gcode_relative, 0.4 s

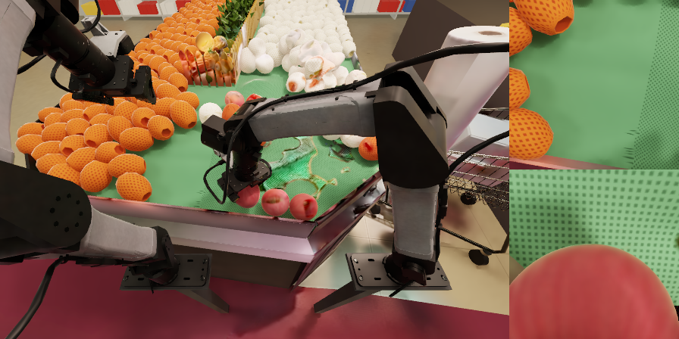R 195 87 29, 5 9 -99, 64 -77 -4, 83. L 274 318 275, 47 1 -88, 0 -100 -1, 94. Camera -121 36 511, 63 4 -78, 1 -100 -4

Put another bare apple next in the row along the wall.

T1 G91 G1 X-0.3 Y0.0 Z-5.7 A0.1 B-0.1 C0.3 S80.3
